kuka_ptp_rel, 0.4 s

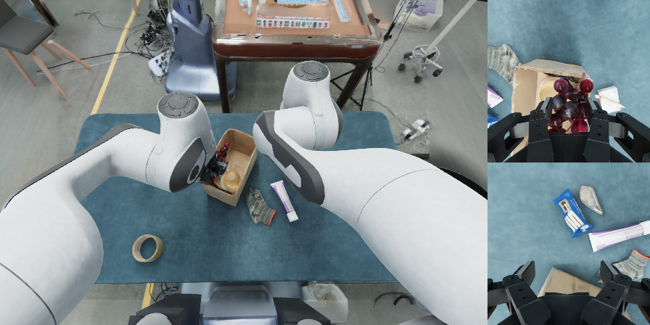R joints 3 13 6 -113 -4 127 52, 597 -160 214, 3 -3 -100, -100 -8 -3, 79. L joints -21 -2 3 -130 -1 129 130, 491 88 228, 2 -1 -100, 22 97 -1, 41. Camera 243 -27 862, 40 1 -91, 3 -100 0

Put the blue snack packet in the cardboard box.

R: PTP_REL {A1 -4.40, A2 9.36, A3 -0.21, A4 0.07, A5 -1.32, A6 9.10, A7 -21.00}
L: PTP_REL {A1 -0.68, A2 2.43, A3 -0.89, A4 3.15, A5 0.12, A6 -1.01, A7 0.16}
L: GRIP(0.9)
